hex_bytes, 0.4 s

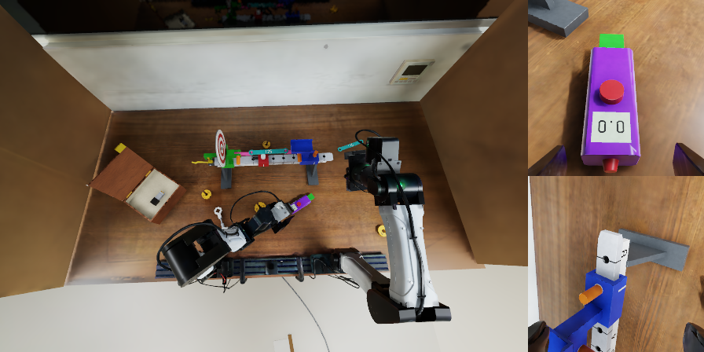R 263 620 261, -1 85 53, 13 53 -84, 69. L 87 852 162, 75 50 44, 53 -6 -85, 55. Camera 909, -1 94 35, 100 1 0

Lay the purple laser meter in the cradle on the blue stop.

8027FA8008008008003FC8187F683C7F37FD7FF672
